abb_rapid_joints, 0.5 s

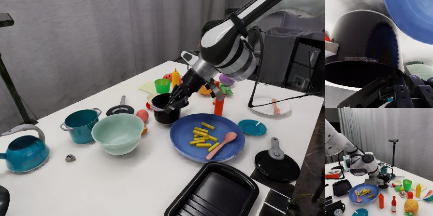R joints -41 46 47 -114 20 172 -78, 708 85 88, 43 49 -76, -75 67 1, 6. Camera 295 572 492, 57 -63 -53, -76 -65 -4
MoveAbsJ [-41.1,45.6,47.3,-113.7,19.8,171.7,-77.6], vmax, fine, tool0;
g_MoveTo 6.4;

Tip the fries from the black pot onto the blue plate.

MoveAbsJ [-40.5,49.6,47.2,-111.0,18.6,172.3,-80.1], vmax, fine, tool0;
g_MoveTo 0.0;
